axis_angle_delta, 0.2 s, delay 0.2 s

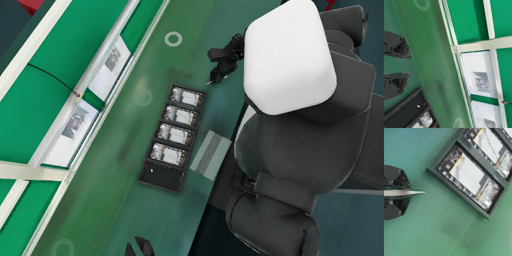R 262 -286 28, 30 30 -90, 70 -72 -1, 8. L 266 450 243, 74 -29 -60, -38 -92 -4, 22. Camera 165 212 959, 10 -24 -97, -92 -39 0

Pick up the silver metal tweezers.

right position: 0.0 0.0 1.8; rotation: -0.75 -0.06 0.66 0.2; gripper: 0.0
left position: 0.0 0.0 0.0; rotation: 0.45 0.77 -0.45 0.1; gripper: 2.2
